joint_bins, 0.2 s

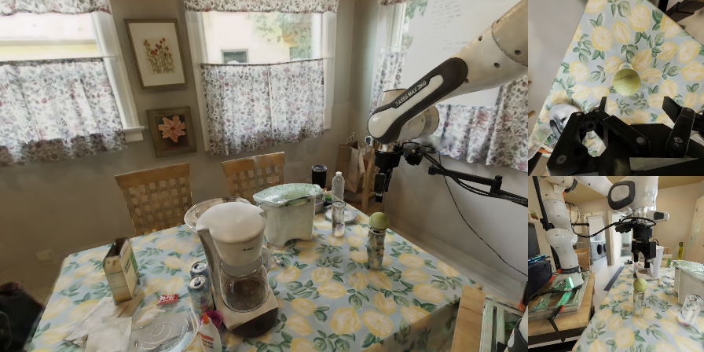R joints -5 -5 -29 -135 -3 131 -38, 402 -281 282, 0 1 -100, -11 99 1, 88. Camera 171 552 702, 63 -68 -38, -75 -66 -6

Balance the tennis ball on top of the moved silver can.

128 128 128 128 128 128 128 255
